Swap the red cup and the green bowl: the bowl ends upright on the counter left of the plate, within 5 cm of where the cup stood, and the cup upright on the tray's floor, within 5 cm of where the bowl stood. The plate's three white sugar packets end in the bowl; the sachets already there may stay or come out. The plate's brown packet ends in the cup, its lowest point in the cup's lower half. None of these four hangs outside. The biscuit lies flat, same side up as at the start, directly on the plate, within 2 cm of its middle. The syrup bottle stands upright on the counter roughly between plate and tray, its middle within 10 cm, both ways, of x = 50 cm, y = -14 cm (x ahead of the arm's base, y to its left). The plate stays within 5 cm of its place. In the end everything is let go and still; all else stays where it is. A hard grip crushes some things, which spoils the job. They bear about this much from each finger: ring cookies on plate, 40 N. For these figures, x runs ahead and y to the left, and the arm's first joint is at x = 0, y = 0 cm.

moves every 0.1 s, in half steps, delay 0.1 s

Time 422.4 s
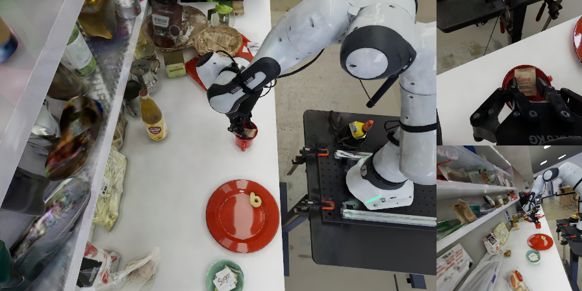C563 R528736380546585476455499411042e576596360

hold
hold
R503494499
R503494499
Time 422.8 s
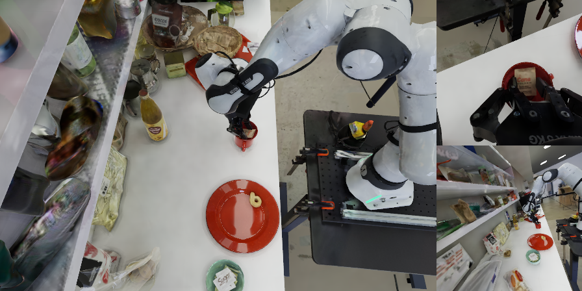C563 R528737381546585476455499411042e575598360

R503494499
R504494499
R504496499
R503496499
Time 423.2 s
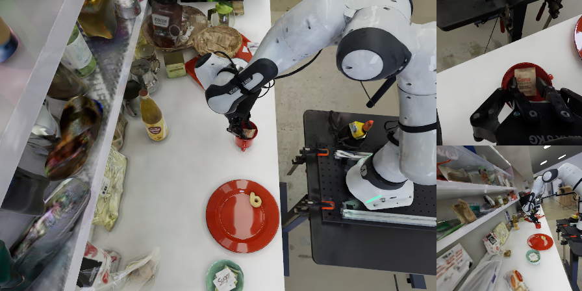C563 R528737381547585476455500411042e575598360

R502496501
hold
R502496501500500500514
R502494501500500500509
R500470500500500500509
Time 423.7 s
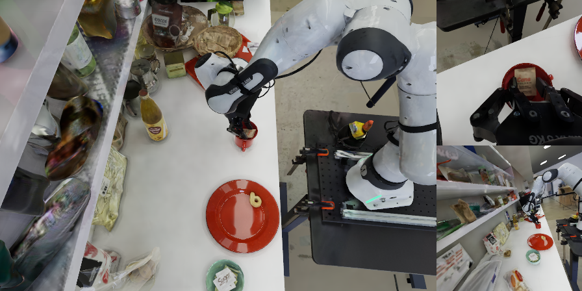C563 R528737381547585476455500411042e575598360

R500448500
R494438498509508505500
R487436495516518510500
R479452488534540517500
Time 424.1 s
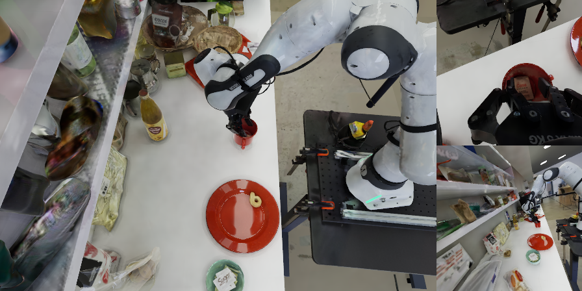C563 R527732381546586477454500411050e577595358

R473472482549558524500
R468488476559572532500
R470496472564578534500
R477496475561574532500
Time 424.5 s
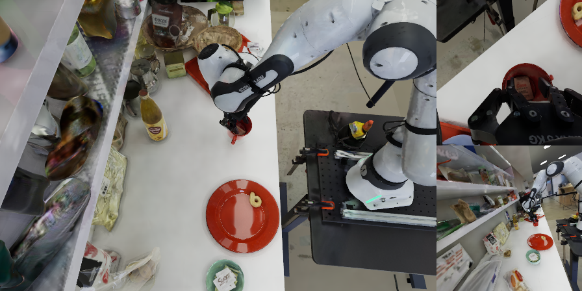C563 R520728381532594487432513428050e582588352

R482494479557568531500
R492494487539546522500
R501494492522528514500
R506496500512514509500
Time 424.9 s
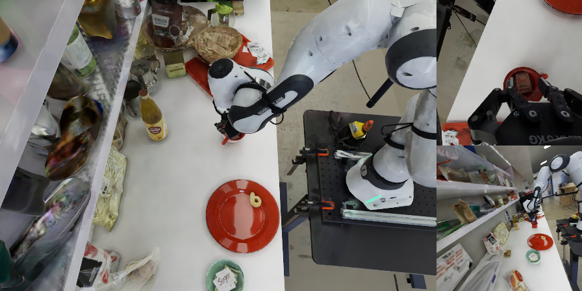C563 R516728378519598504413518453051e586583345

R508498507506508506500
R506500506507504505500
R506502502505504504500
R504502499
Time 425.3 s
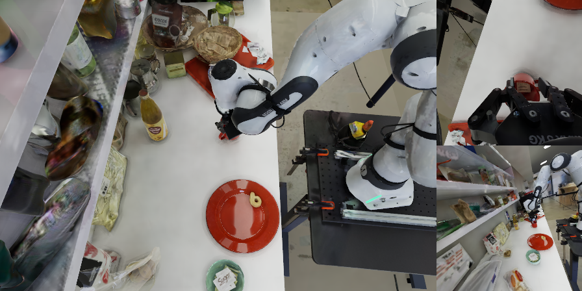C563 R516727378517598506411518458051e587582344

hold
hold
hold
hold
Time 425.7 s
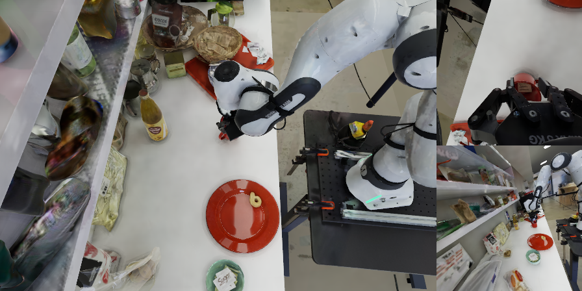C563 R517727378516598507410517460051e588582344

hold
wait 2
R486500514500520500500
R472500530500540500500
R455500550498564499500
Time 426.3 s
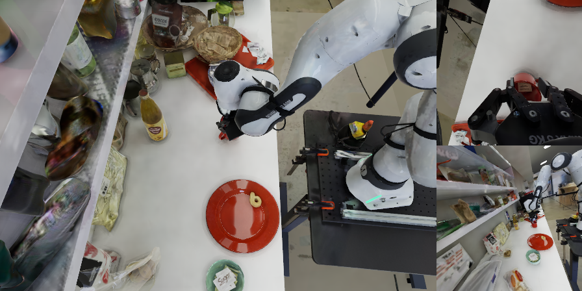C563 R516727379515599508408517464051e588582344

R442504566496582499500
R436512573494588498500
R433518574495588496500
R443522558495572496500
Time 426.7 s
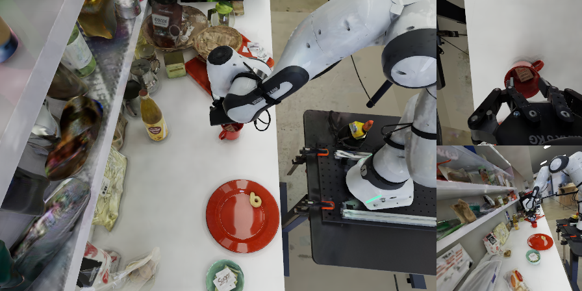C563 R510724387515599502401515501051e585584346

R451522542495556496500
R464520523493536495500
R475518510493520495500
R484514503493512495500
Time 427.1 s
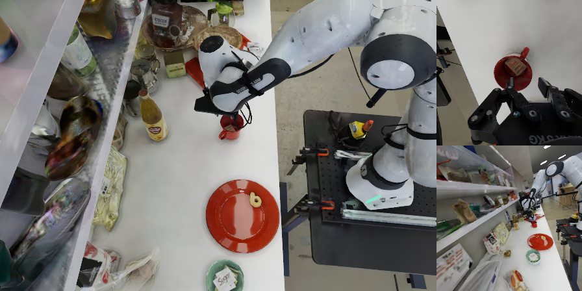C563 R505725393515599499405515526051e580589349

R489512500493506495500
R492510499493506495500
R492510499494504498500
R491510501
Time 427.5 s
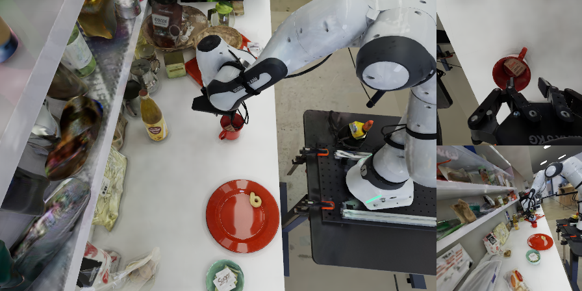C563 R504726394516599497406516530051e579590349

R493508502
R497506501
hold
hold
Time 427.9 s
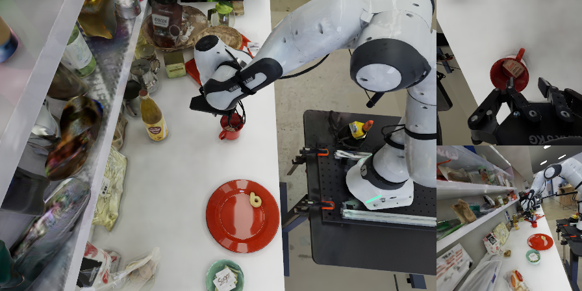C563 R503727394516599495407517531051e577591350

R501496498
R501496498
R503496499
R503496497
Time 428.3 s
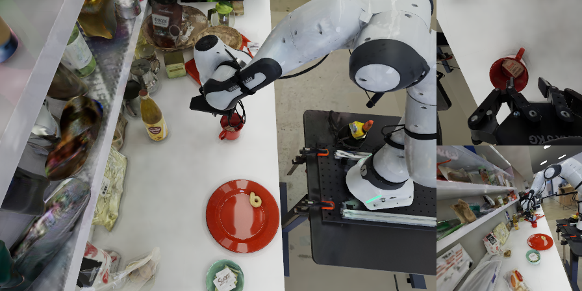C563 R503728394516599495406517530051e577592350

R503496497
R503496497
R503496497
R503498497
R503498499
R503516499500500500484
R502536501500500500484
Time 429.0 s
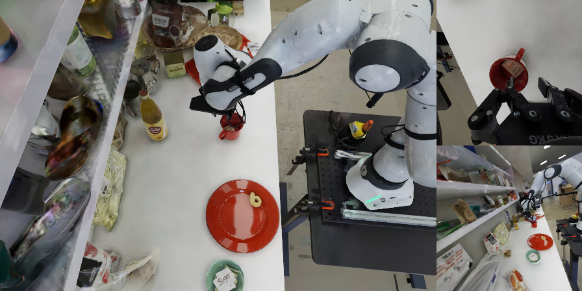C563 R503728394516599496406517530049e577592350

R502556501500500500487
R499574504
R494576506
R491570507
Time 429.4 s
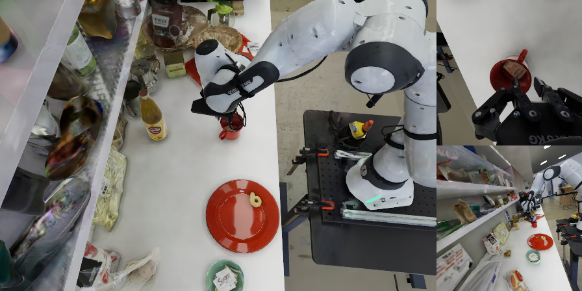C563 R504731393517598495406518530035e576593350

R489550507
R485532505
R483518507
R481514506
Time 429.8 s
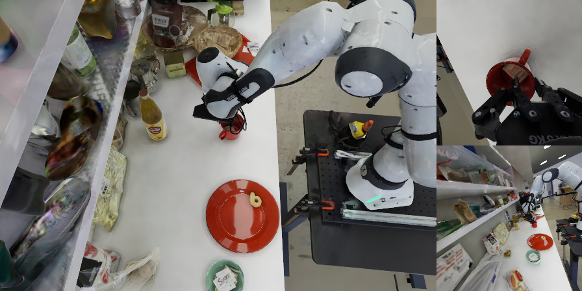C563 R506738393518598495407519530035e572596351

R481512506
R486514503
R490512503
R495510502
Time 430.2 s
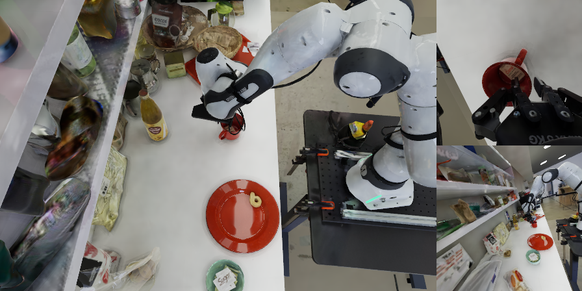C563 R504739394517599496406517530035e572597351

R497504503
hold
hold
hold
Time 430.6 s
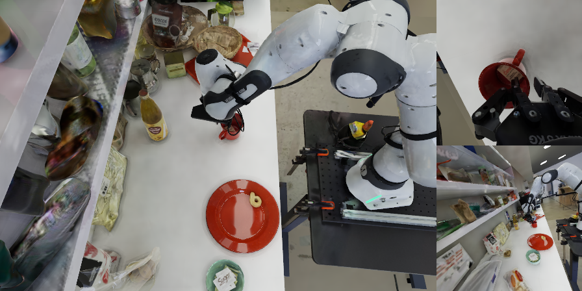C563 R503740394516599496406517530035e571598352

R503498497
R503498497
R503498497
R505498498
R504498499
R504498499
R504498499498500499465
R504498499498500499465
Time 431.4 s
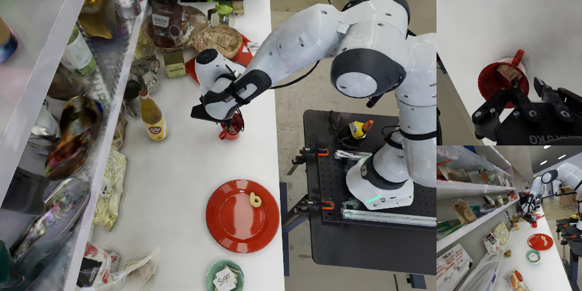C563 R503740394516599496406517530033e571598352

R504498499498500499468
R503498497498500499478
R503498497501500498487
R502498494501500498493
